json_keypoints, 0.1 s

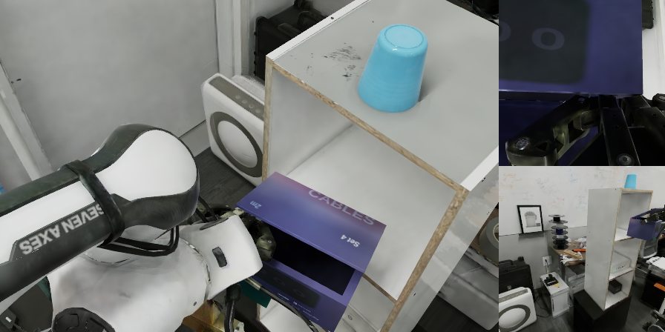R 474 -64 133, 80 25 -55, -30 95 0, 6. Camera 197 -353 745, 43 46 -78, 73 -68 0
{"arm": {"points": [378.2, -94.5, 198.7, 477.5, -76.6, 132.5, 469.7, -51.9, 132.6]}}

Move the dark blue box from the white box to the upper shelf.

{"arm": {"points": [430.1, -86.5, 203.0, 528.0, -67.5, 135.5, 522.3, -48.3, 135.6]}}
